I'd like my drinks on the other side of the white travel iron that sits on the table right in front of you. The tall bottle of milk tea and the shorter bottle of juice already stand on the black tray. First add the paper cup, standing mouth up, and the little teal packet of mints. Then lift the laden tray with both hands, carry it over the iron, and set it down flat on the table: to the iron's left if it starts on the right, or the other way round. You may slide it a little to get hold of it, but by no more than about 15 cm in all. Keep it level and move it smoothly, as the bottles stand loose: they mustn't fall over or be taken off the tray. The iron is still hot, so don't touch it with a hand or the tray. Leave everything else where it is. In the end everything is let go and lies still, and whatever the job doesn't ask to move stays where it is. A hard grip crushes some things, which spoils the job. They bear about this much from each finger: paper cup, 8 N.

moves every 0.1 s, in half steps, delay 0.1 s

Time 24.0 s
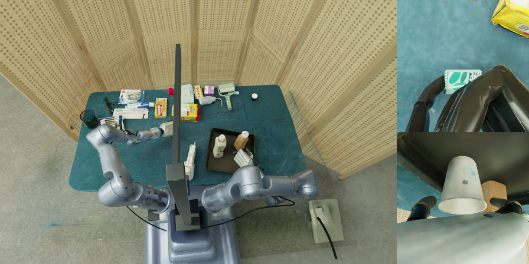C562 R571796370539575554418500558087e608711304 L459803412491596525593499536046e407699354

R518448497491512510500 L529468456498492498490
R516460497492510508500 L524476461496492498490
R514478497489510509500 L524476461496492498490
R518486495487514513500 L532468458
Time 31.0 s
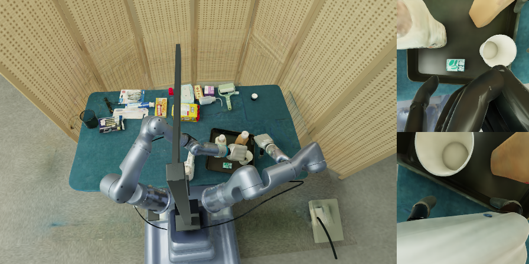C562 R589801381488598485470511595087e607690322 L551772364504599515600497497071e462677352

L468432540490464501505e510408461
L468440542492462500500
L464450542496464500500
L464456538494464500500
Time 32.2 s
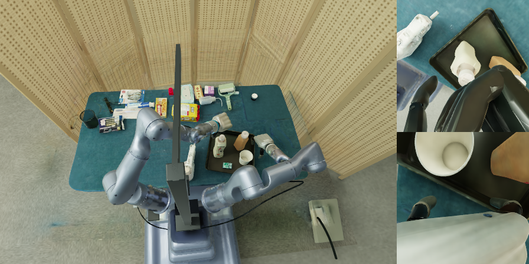C562 R589801381488598485470511595087e607690322 L529755387502600497574501567073e468651335

L469538524492478500500
L477544519494486500500
L481558517494488498500
L475574517492486498500
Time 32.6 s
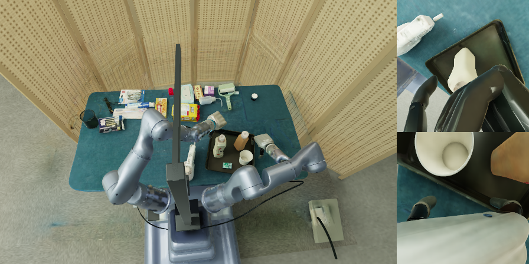C562 R589801381488598485470511595087e607690322 L524764391504600492564504577073e470657337

L485544513496492498500
L490544507496496500500
L494558508e503548524
L486576505494496500500
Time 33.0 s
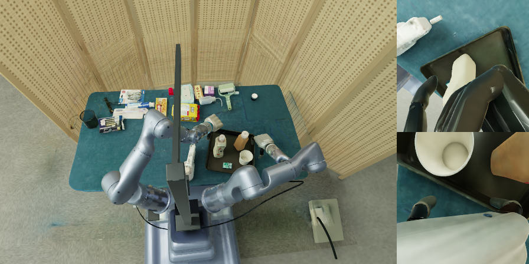C562 R589801381488598485470511595087e607690322 L522775393506599489560505579073e470665343

L490548503
L494544506496500500500
L498550506
L492558498496500500500
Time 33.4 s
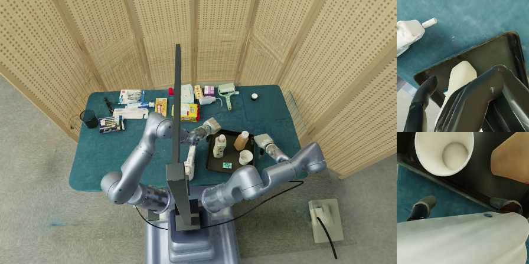C562 R589801381488598485470511595086e607690322 L521786395506599486560507580073e470674347

L496546498
L496524504
L496520502498500500500
L498520504
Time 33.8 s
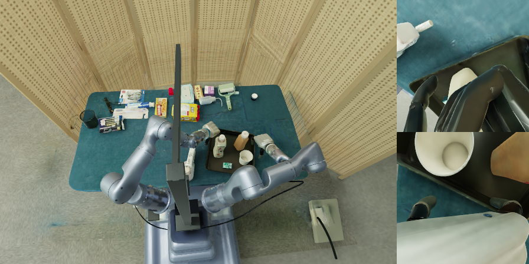C562 R589801381488598485470511595086e607690322 L520794394506599484560509579073e469682349

L498524500498502500500
L498520498
L496516500
L498516500
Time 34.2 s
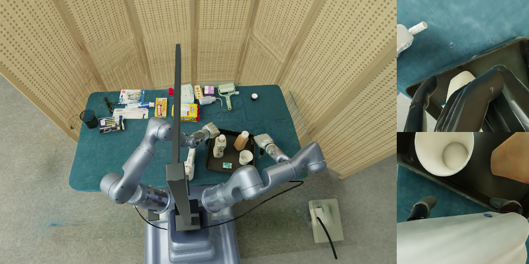C562 R589801381488598485470511595086e607690322 L520798394506598483562509578073e468686350

L498510502
L498510502498500500500
L498512502
L496510500
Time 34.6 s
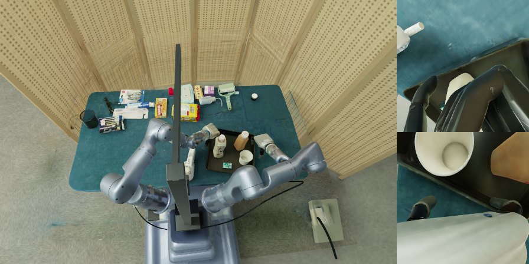C562 R589801381488598485470511595086e607690322 L520800394507598483562509578073e468688351

L496504498
hold
hold
R500514500 L498514502
R500528500 L498528502
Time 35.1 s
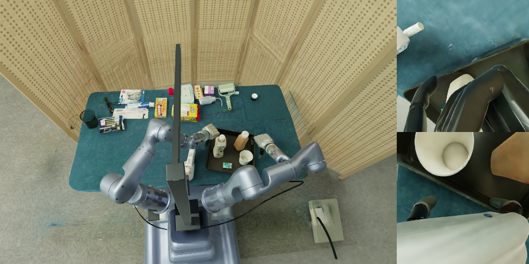C562 R589801381488598485470511595086e607691322 L520801394506598483562510578073e468689351

R498540498 L498542498
R500546496 L498548498
R500542496 L496542498
R500534496 L496536498
